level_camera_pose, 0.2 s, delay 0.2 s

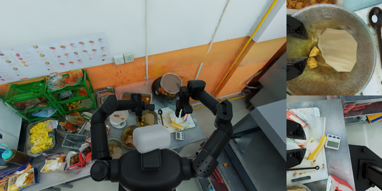R 277 1073 531, 2 97 -22, -99 0 -12, 19. L -31 1226 591, 8 100 -1, -3 0 -100, 40. Camera 1268, -1 83 56, 100 1 0
R569768383502597478401500488019 L492807398508600499497500400040

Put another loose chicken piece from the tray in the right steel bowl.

R569768383502597478401499488020 L493806398509600500497500400040
